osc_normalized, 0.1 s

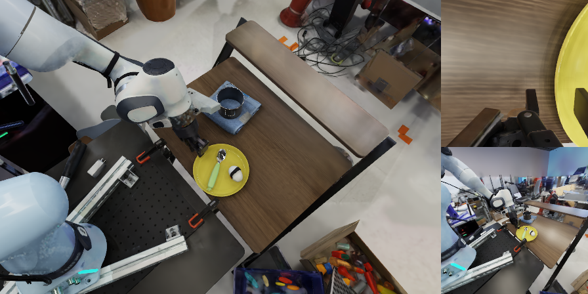R 421 58 6, 3 -27 -96, 15 -95 27, 33. Camera 245 -275 821, 27 33 -91, 77 -64 0

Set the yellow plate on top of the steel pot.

[0.002, 0.000, -0.005, 0.004, -0.005, 0.003, 0.22]
